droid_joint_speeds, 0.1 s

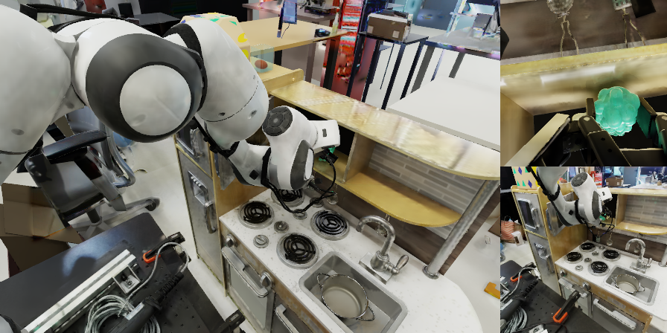R joints 2 52 -1 -94 -27 198 31, 832 90 271, 75 15 -64, -8 99 15, 45. Camera 228 -339 761, 47 64 -61, 80 -59 0

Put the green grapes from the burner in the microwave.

[-0.02, 0.01, 0.02, 0.03, -0.02, -0.01, -0.01, 0.30]
